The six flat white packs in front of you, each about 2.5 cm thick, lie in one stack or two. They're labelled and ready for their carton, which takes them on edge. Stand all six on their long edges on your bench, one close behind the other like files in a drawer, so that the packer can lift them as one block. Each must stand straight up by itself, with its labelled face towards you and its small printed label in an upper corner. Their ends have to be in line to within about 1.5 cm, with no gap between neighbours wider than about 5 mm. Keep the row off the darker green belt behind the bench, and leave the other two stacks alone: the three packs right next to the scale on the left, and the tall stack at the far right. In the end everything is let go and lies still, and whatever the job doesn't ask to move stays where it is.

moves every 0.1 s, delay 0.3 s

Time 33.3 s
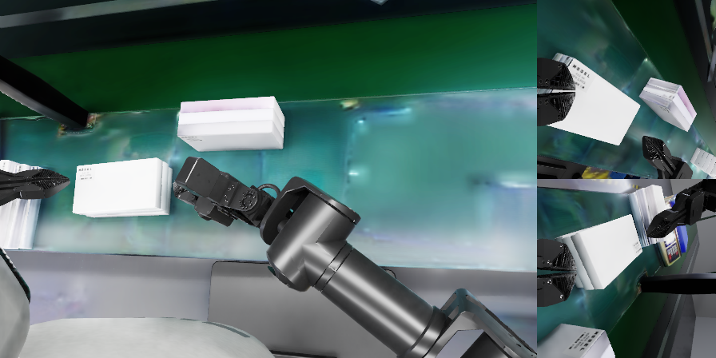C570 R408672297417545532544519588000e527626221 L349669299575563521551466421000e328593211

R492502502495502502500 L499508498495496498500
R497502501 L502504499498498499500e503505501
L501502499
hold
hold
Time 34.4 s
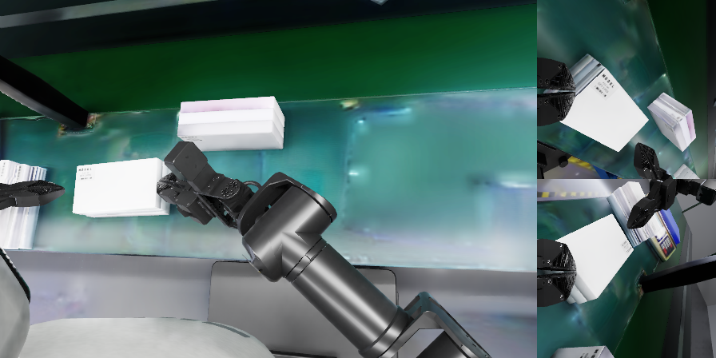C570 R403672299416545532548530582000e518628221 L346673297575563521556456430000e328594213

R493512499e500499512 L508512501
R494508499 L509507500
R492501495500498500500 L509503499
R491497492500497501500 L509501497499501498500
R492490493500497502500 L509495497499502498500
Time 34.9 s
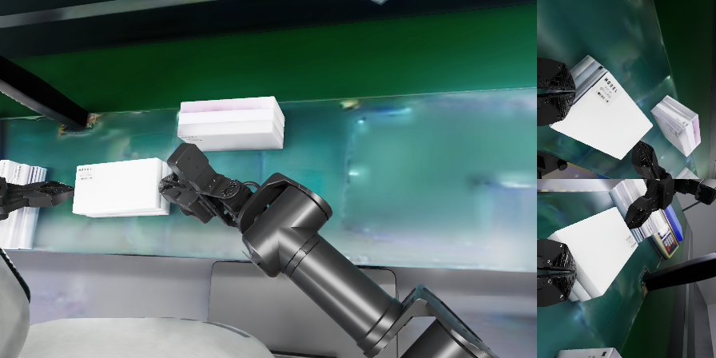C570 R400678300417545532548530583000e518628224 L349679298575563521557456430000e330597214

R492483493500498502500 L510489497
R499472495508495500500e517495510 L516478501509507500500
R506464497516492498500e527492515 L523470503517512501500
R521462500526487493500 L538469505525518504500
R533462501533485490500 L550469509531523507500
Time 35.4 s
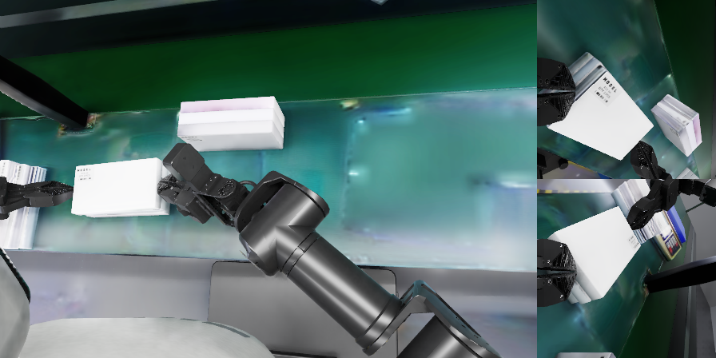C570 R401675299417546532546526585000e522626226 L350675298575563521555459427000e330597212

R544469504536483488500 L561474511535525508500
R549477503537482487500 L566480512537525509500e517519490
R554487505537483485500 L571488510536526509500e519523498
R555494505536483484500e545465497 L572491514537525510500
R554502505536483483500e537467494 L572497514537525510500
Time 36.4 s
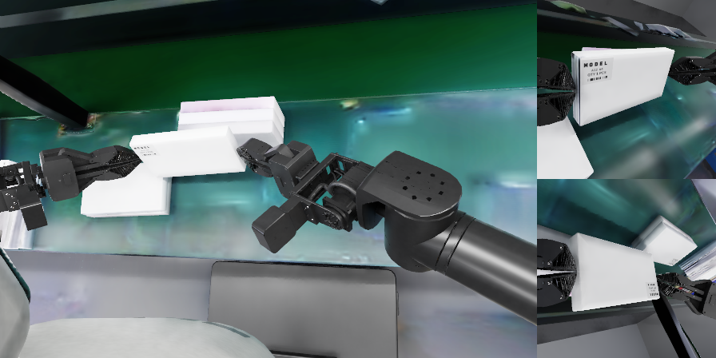C570 R453662310423544547479414546000e564600230 L402666311573558535473573437000e342610210

R499517493508494496500 L520512498510508501500
R493510493501497500500 L515506496502504497500
R490502493500498502500 L512500496500502497500
R490499493500498502500e497506497 L512497495500502497500
R490497493500498502500 L512496495500502497500
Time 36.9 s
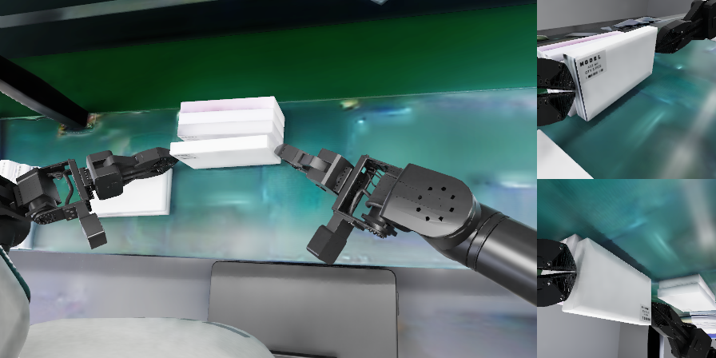C570 R463674311425545549460411521000e566597230 L412675313574555538457583464000e349616215

R490497493499498502500 L511496495500502497500
R490496493499498502500 L512495495501503497500
R490496493499498502500 L512495495501503497500
R490496493500498502500 L512495495500502498500
R490496493500498502500 L511496494500502498500
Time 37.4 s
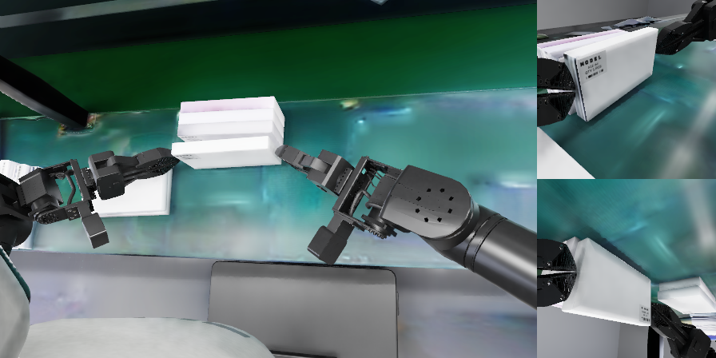C570 R463674311425545549459411521000e566598230 L412676313574555538457583464000e349617215

R490496493500498502500 L512496494500502497500
R489496493499498502500 L511496494500502497500
R489495493499498503500 L511496494500502497500
R489495493500498503500 L511496494500502497500
R490495494500498502500 L511496494500502497500
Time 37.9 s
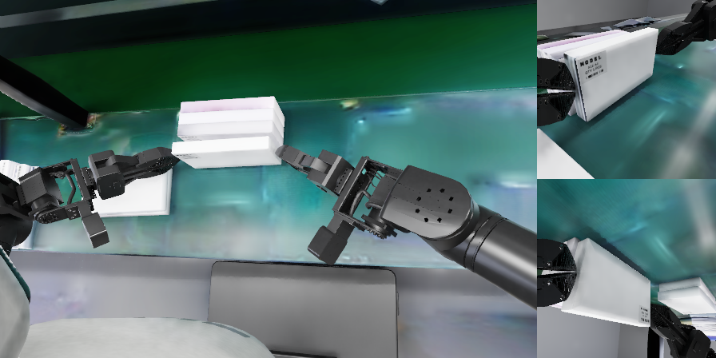C570 R463675311426545549459411521000e566598230 L412676313574555538457583464000e349617216

R490496493500498502500 L511496494500502497500
R489496493500498502500 L511496494500502497500
R489498496500498503500 L511498498500503498500
R489501499500499504500 L511500501500504499500
R490504501500499504500 L511501504501504499500
R489506502500499503500 L511503505501504499500
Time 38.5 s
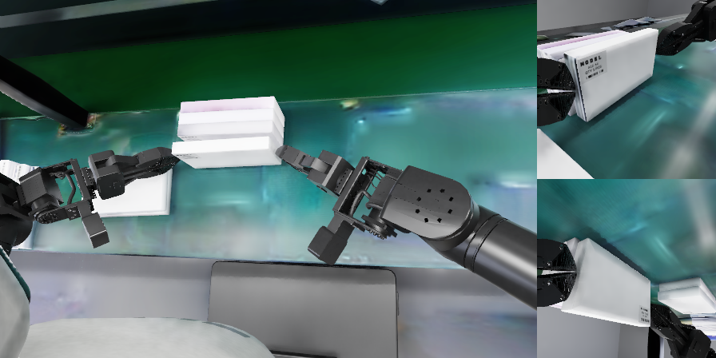C570 R463675311425545549460411521000e565599230 L412676314574555538457583464000e349617217

R490504502 L512503503500503498500
R490501500500498502500 L512501501500502498500
R490500497500498502500 L512500498500502498500
R489500496500498502500 L511500497500502497500
R492500497 L507501498500502498500
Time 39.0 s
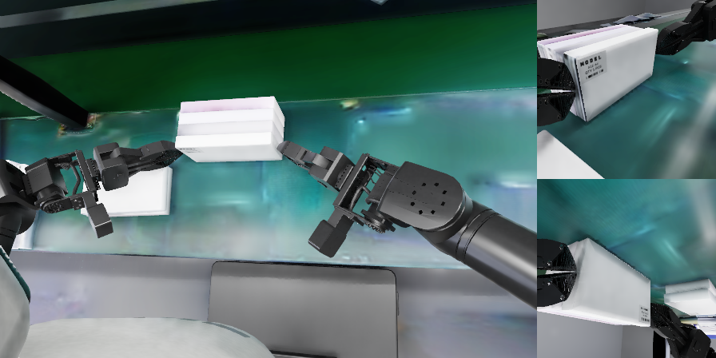C570 R463679315425543550462410521000e563601232 L412679318574557537454582465000e350617221

R496501498500499501500 L504502499500501500500
R500501498 L500502499
R504501499500500500500 L496501499499500500500
R507501499 L493501499
R510500499 L492499499
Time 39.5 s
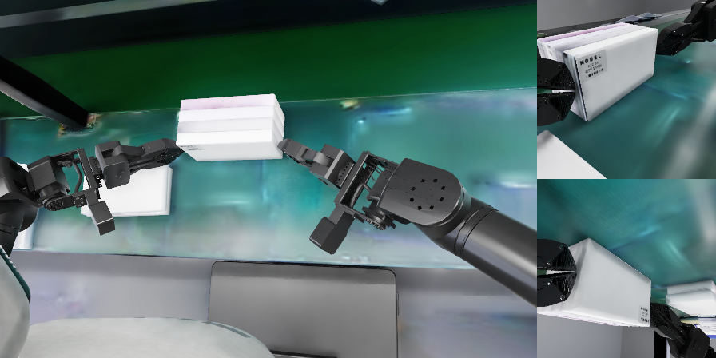C570 R463679316425542550463409520000e562602232 L412679319574556538455582466000e350617223

R506500498 L495499500
R502501499
hold
hold
hold
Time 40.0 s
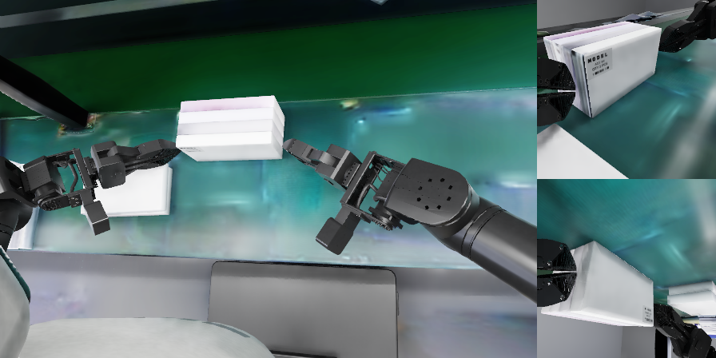C570 R466679315425542551463409520000e563601232 L409680319574557537455582465000e349617223

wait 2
R501500497498501500500 L499498500499499499500
R501500495497501501500 L497497500497498499500
R499500491494502503500 L491496499493495498500
R498500488492503505500 L487495498489492496500
R491499484489505507500 L481496495485489494500
R485498483486506508500 L478496494482486493500
R476497483482506509500 L472497491478483491500
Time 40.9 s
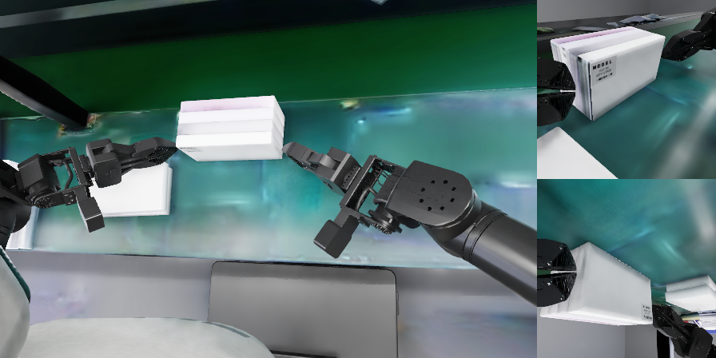C570 R464679311424543549470410531000e563602230 L406676319574557536463579451000e348616221

R470497485480507511500 L470496488475481489500
R465495487479509512500 L465498486472479489500
R464497487477509512500 L465498485471478489500
R461495488476509513500 L465498484471477489500
R462496491476509512500e478522491 L465498484472477489500
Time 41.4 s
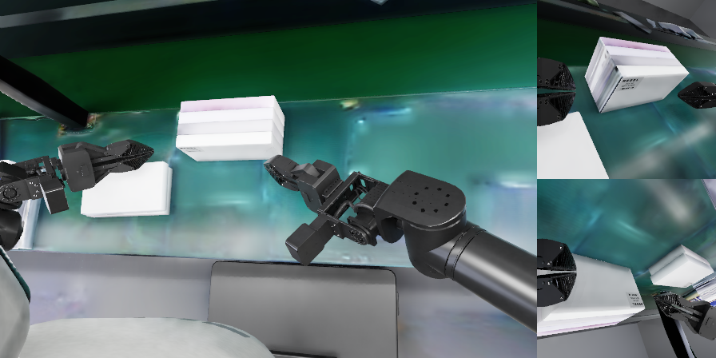C570 R453679305423544546491421560000e560606228 L393674316572560535495555416000e346614214

R461495491476509512500e475522490 L465499484472477489500
R462495493476510512500 L465499485472476489500
R462495494477509511500 L466499486473476490500
R461495494476509511500 L466500485473476490500
R461496495476510511500 L466501485473475490500e498499504
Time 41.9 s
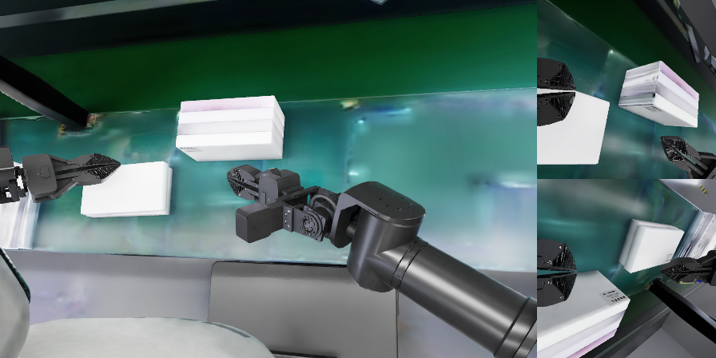C570 R432677301420545540522460589000e547616225 L372674308569565531545495411000e344611206

R462496495477509510500 L466501487474475490500e497500509
R466497497479508509500 L470500491478477491500
R470498498481508508500e466513492 L471502491480479493500
R475501499483507506500e469511492 L477502492482483493500
R478501498485506506500 L480502493485485494500
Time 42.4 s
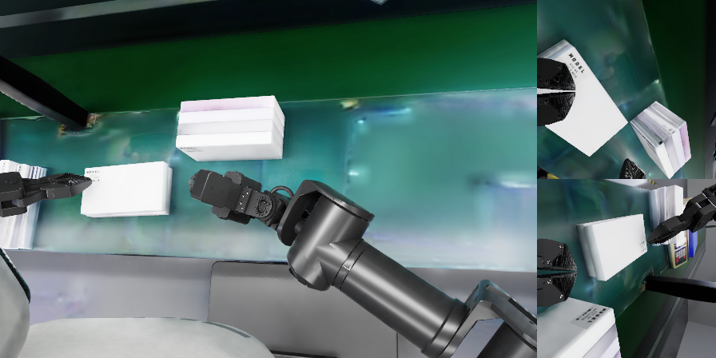C570 R414676299418545535539501592000e533624223 L356676301567568529571453447000e342610208

R484502500489505504500 L485504495488488496500
R487503500491504503500 L489505496491490497500
R492503500494502502500 L494504498494493498500
R496503500496502501500 L497503499496496498500
R500503500e503499506
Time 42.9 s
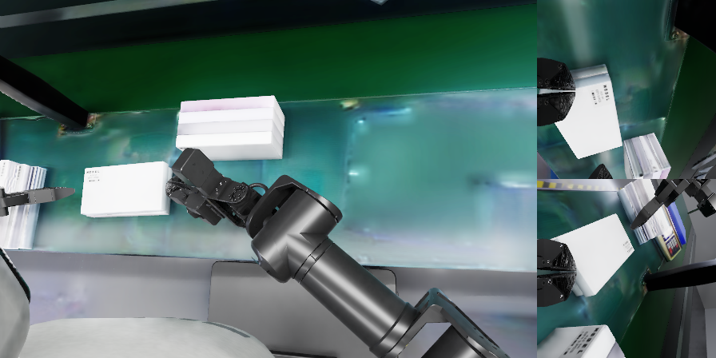C570 R404677299417545532547527584000e521628222 L347678298565571528576438482000e339608214

Re505498506
hold
hold
hold
hold
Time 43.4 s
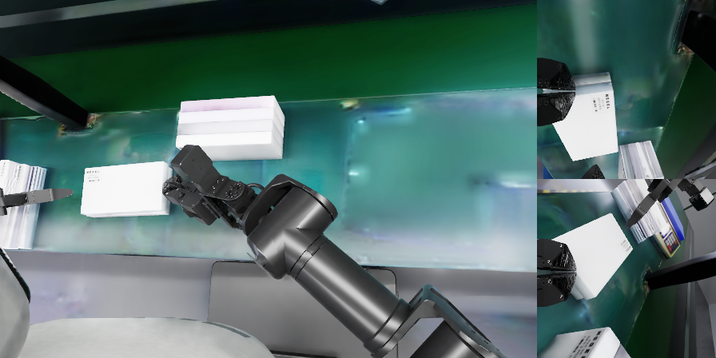C570 R403678299417545532548531582000e520628223 L346679298565571528576436486000e339609216

hold
R499505501 L502505501
R498510501 L503510502
R497514501 L505515501
R495515500 L505517501
R493510499 L507512501
R491505499e498499510 L508507501
R490498497500499502500e501498511 L509503500500501499500
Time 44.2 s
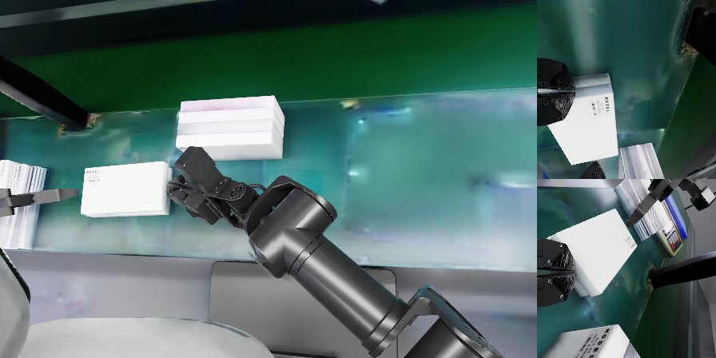C570 R402683300417546532548530582000e519628224 L348683298565570528575436486000e341610217

R491496494501497501500 L510501499
R492490493 L510494499500502498500
R492483493500498502500 L511489499501502497500
R496470493508495501500 L515477499509509498500
R500461494516493498500 L519467499516515500500
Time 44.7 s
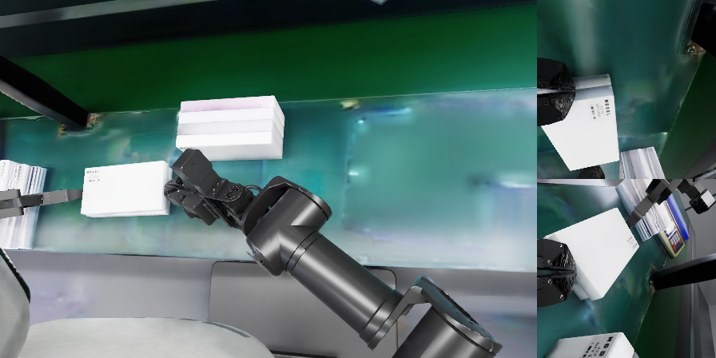C570 R400684299417546531548530583000e521627227 L349684298565571527576436486000e342611214

R514455492526488493500 L533461497525523504500
R528452489532485490500 L546460495532528506500
R542460490536484489500 L561470491534530506500
R548469488537483488500 L567479490535530507500
R553484488537482485500 L573489493536528508500
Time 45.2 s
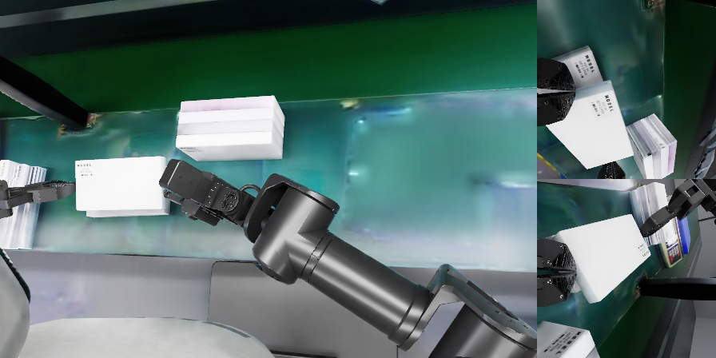C570 R410669298419546536537493593000e534621228 L359669299568566531569455443000e344610204

R554490490537482485500 L574497495536527508500
R555500495536483484500 L575505497536526507500
R553505497536483483500 L573510500536525508500
R545512503533484484500e520476493 L565514506532522507500
R538516507529485486500e511486495 L558515512530519506500
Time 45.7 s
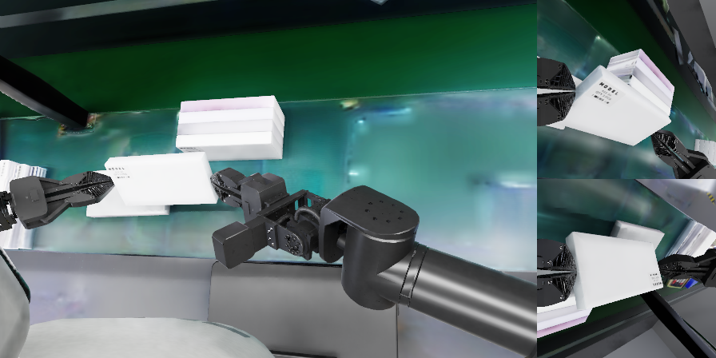C570 R441663296422545544497427569000e561604229 L390664298574555537531520407000e353613192

R522515511522488489500 L543515515524515504500
R511514514517491491500 L531513516518512502500
R497505510509494498500 L518508514510507501500
R491502504502497502500 L512504508503503499500
R489498499500498503500 L509500502
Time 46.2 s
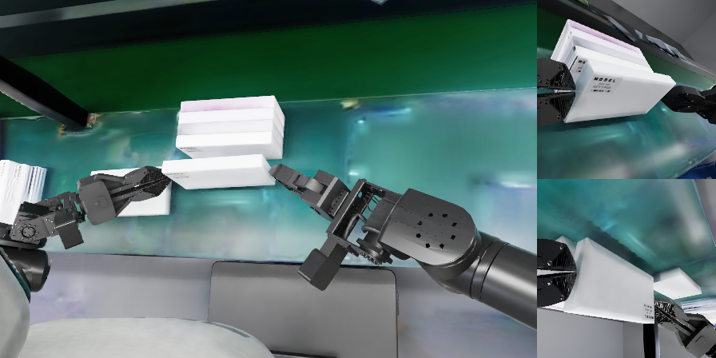C570 R463673303425546548460411522000e569595228 L412674305579546540500566425000e358619201

R489495495 L509498498
R489494494 L509497497
R489494494 L509496497
R489494495 L509496497
R489494495 L509497497
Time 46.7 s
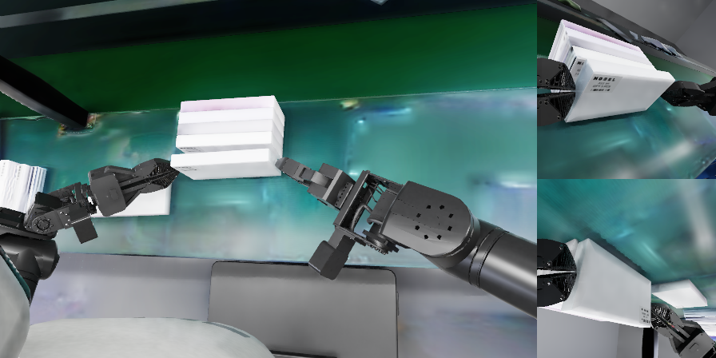C570 R463675305425545548459411521000e567596229 L412676307579546540499567425000e359621207

R489494494 L509497497
R488494494 L509496497
R488494494 L509496497
R489494494 L509496497
R489494494 L509496497
R488494494 L509496497
R488494494 L509496497
R488497497500499503500 L509499501501503499500
R488500500501500503500 L509501505501504500500
R488502502501501504500 L509503508502504500500
R488503503500500504500 L508504508502504500500
R487502502500499503500 L508503506501503499500
R488499501500498503500 L509501504
R488498499500498503500 L509502501
R488498497500498503500 L509502499
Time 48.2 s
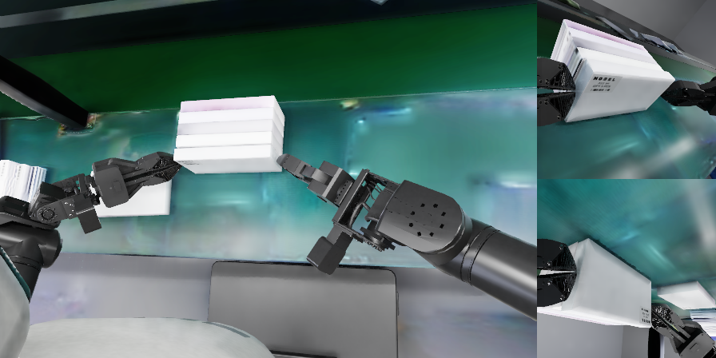C570 R463679309426544551461410521000e565599230 L412679312580546538496567426000e358622213

R491498498500499502500 L506501499
R495499499 L503502499500501500500
R500500499499500500500 L499502499
R504500499 L496501499499500501500
R506499499 L493500499
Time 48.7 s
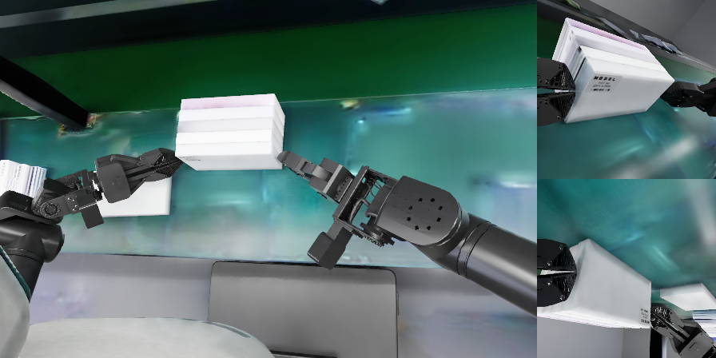C570 R463680310426544551462410521000e564599231 L412680314580546538496568426000e358622215

R508498500 L492499500
R505498501 L494500499
R501499501 L497500499
hold
hold
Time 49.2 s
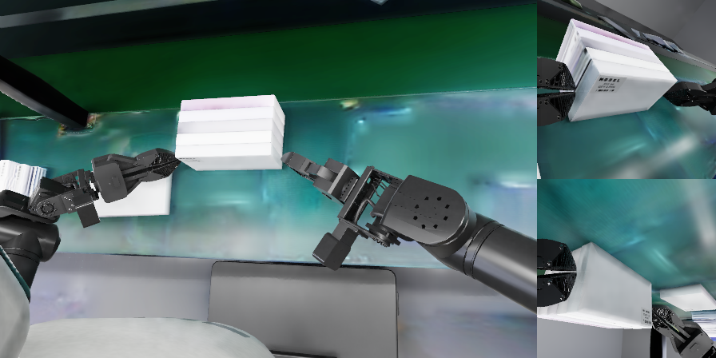C570 R465680309426544550461410522000e565599231 L410680314580547538496567426000e357621216

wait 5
R502499497498501501500 L497500500499500500500
R504499494496501502500 L494500499497500500500
R500500485491503505500 L485501498494500500500
R495501480486505507500 L479501496491499500500
R479501478480506509500 L470502494487498501500
R467501481476508511500 L465502491484499502500
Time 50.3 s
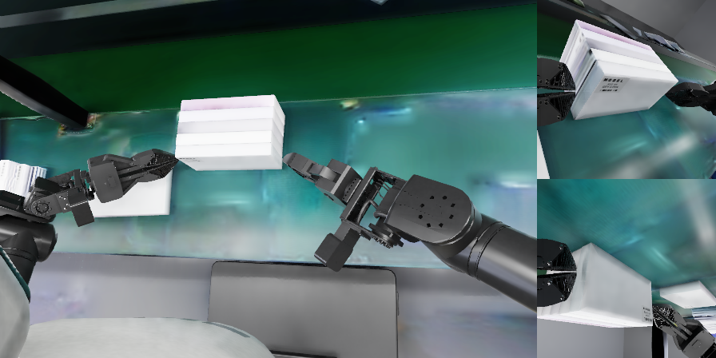C570 R465679306425544549468411532000e565599230 L405679313580549535496562422000e354619216

R454498485472510513500 L458502489482498503500
R450500487469511513500 L455501489481497503500
R447498491469511513500 L453502488481497504500
R447499493469511512500e466531495 L453502489481496505500
R447499495469512511500e462532494 L453502490481495505500
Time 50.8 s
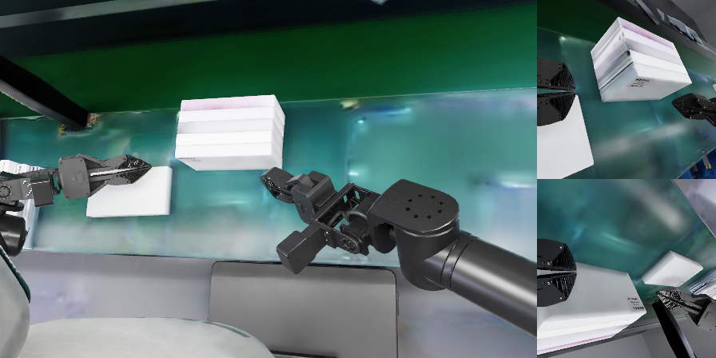C570 R446680299423549540496434575000e557607229 L385680308577561520497534406000e345614218

R448500496468513511500 L453501490482495505500
R449500497469513510500 L453502491482495506500
R451501498470513509500 L454502491482495506500
R456501498473511507500 L461503492485495506500
R462502500476510506500 L466504493487495506500
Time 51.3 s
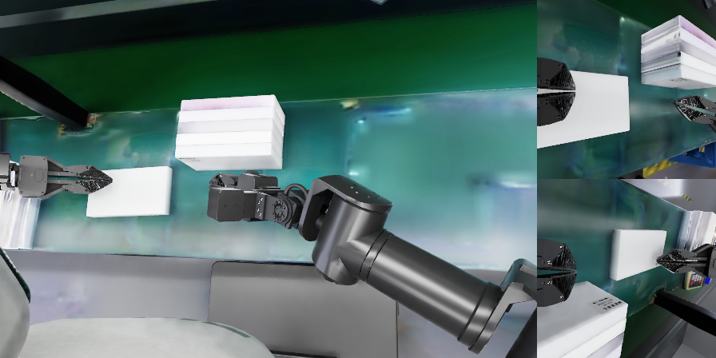C570 R419681298420553529526488596000e538620230 L361681302569573502504499400000e337606223

R470503501481508504500e462510499 L473505494489497505500
R477505501485507503500 L478506496492497504500
R485504500490505502500 L487506498495498503500e494491509
R493505500494503501500 L493506498496499502500e494491507
R498504500497501501500 L497504498
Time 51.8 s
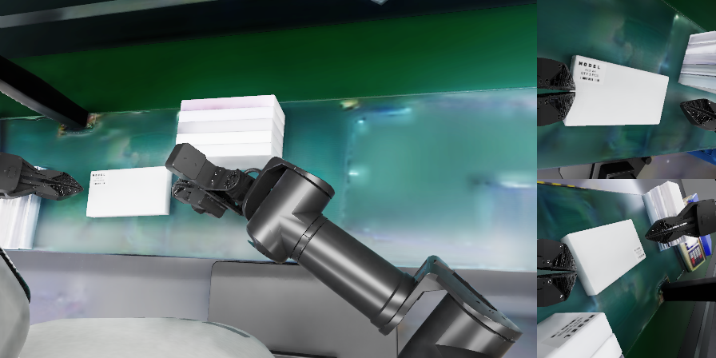C570 R403683298419554522539523589000e521626231 L347683299562578492511481402000e334602228

R500502499e502499505
Re503498505
hold
R501502499
R501502499
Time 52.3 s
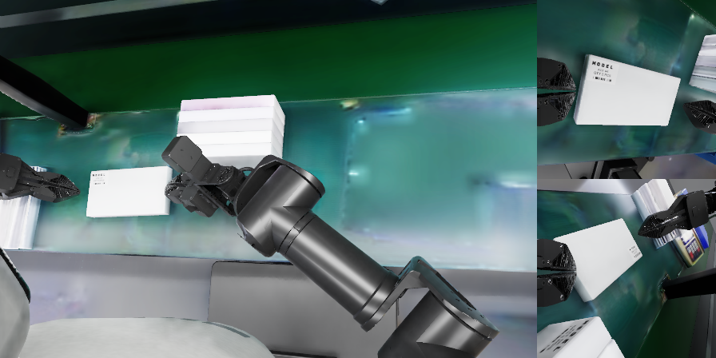C570 R401684299418554521541529586000e517627232 L345685298561579490512478403000e333600231

hold
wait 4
R499505500 L501505499
R498510499 L502510499
R497514498 L505515498500499500500
R494515498 L506516498
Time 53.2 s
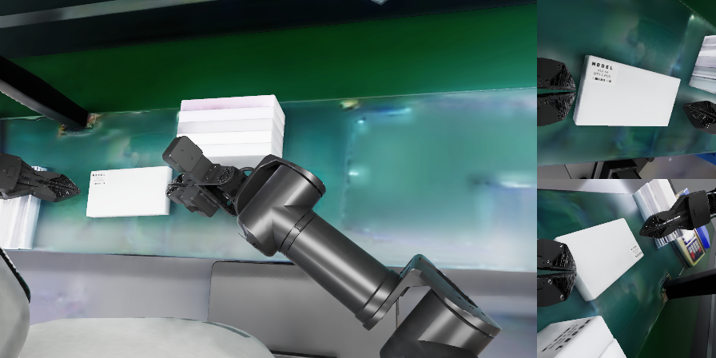C570 R402685299419554521541529586000e517627232 L345685298561579491513479403000e333601231

R493511498e495498509 L508512498
R491505498e496498511 L509507499
R491499499500498500500 L508503499500501499500e498497500
R491496496500498501500 L507502497e497496501
R490487492500498502500 L507497494
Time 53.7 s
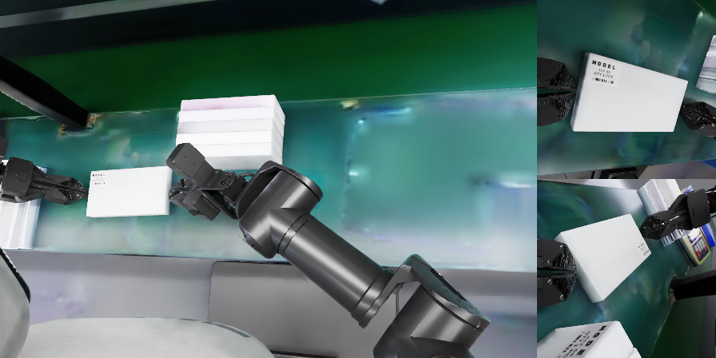C570 R399691298419554521541529586000e516627233 L348691298561579492514479403000e334602231

R490482489500498503500 L509492492500502498500
R499474484508495502500 L517484488509508496500
R507470479516492501500 L524479485517514495500
R521469474525488499500e549489494 L539478479525520494500
R534469472531485496500e559482493 L551477479532523493500
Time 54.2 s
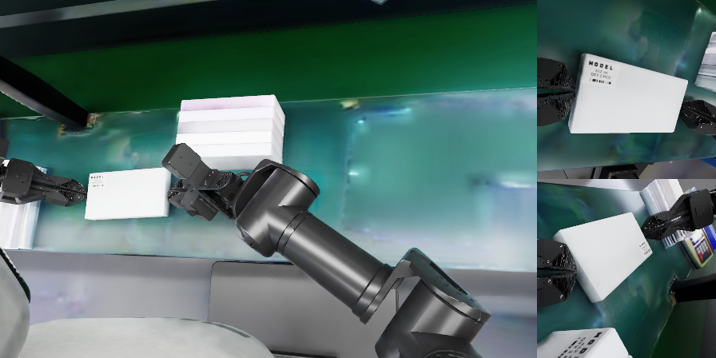C570 R401688296419555521539524589000e521625234 L350688296561579493510484402000e332600226

R543472474535483494500 L561479478534525494500
R547473478536483494500 L565482482536524496500
R551480482536483492500 L570483488537523496500
R552482487536484490500 L571483493537522497500
R552485495536485489500 L572484502538520498500
